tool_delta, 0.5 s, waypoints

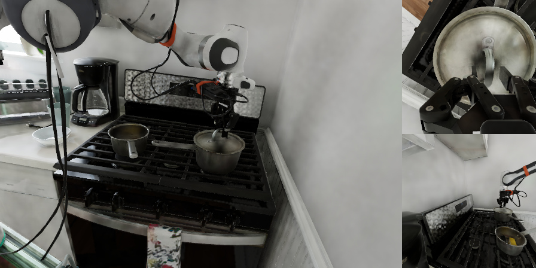R 105 309 715, 0 100 0, -50 0 86, 43. Camera 480, 4 41 91, 99 -10 0

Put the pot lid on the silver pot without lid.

R502499498500500501499
